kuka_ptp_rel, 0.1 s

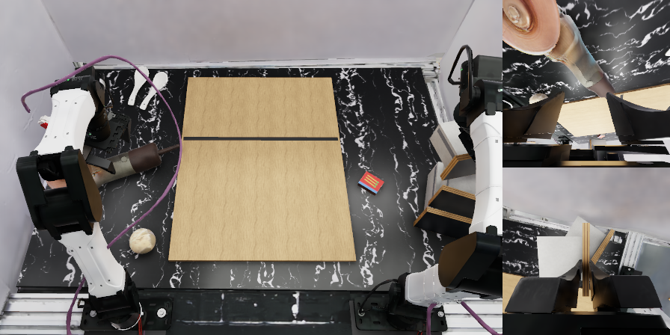R joints -9 83 93 -80 40 59, 261 -444 269, 13 -69 -71, -98 -21 2, 13. L joints 10 107 92 -68 -9 -66, 360 363 110, 8 18 -98, 97 -23 4, 89. Camera -185 28 953, 51 0 -86, 0 -100 0

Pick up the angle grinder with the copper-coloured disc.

R: PTP_REL {A1 1.16, A2 -1.46, A3 -1.50, A4 2.24, A5 -1.32, A6 -3.47}
R: GRIP(0.0)
L: PTP_REL {A1 0.31, A2 -0.12, A3 -0.04, A4 0.40, A5 1.12, A6 4.46}
L: GRIP(89.2)
